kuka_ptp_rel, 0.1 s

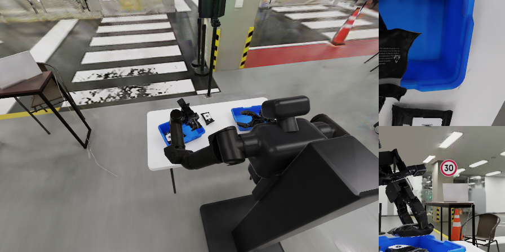R joints 0 -23 3 -100 -117 58 -2, 410 -24 227, 39 92 4, 2 4 -100, 99. L joints -26 36 -3 -91 122 67 70, 514 276 137, 44 -22 -87, 24 -90 36, 71. Camera -338 451 1059, 65 -12 -75, -18 -98 0

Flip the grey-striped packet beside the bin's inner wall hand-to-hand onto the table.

R: GRIP(97.7)
L: PTP_REL {A1 3.22, A2 -1.95, A3 3.00, A4 -2.68, A5 -0.83, A6 -1.05, A7 -3.86}
L: GRIP(53.6)
